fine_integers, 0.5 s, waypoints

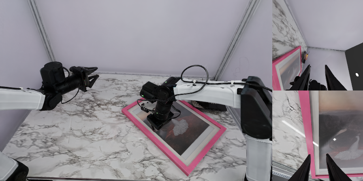R 249 -91 69, 6 3 -100, 66 -75 2, 38. L 405 200 247, 77 -63 -6, 11 4 99, 37. Camera -167 24 640, 76 -2 -65, 1 -100 4
24938,-9084,6852,-29368,-10999,-992,3805,40510,19954,24686,14646,7943,5960,3726

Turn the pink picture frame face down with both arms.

22896,-8026,6823,-29426,-11316,120,3804,40504,19946,24663,14651,7944,5956,3820
